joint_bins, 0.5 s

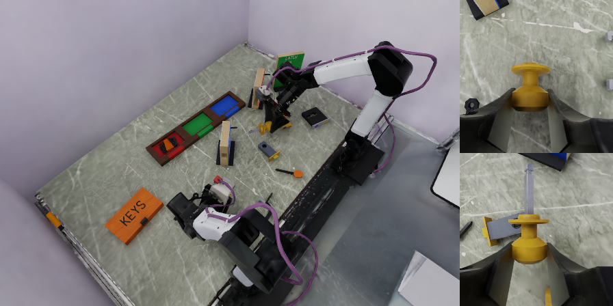R joints 7 89 49 -25 -48 -42, 289 -156 79, 20 77 -60, 90 -39 -21, 40. L joints 0 80 28 -17 58 71, 231 176 42, 19 -85 -49, -98 -18 -8, 40. Camera -47 446 939, 36 -41 -84, -75 -67 0

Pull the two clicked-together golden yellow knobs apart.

119 133 108 164 138 121 0 130 140 124 141 129 128 0
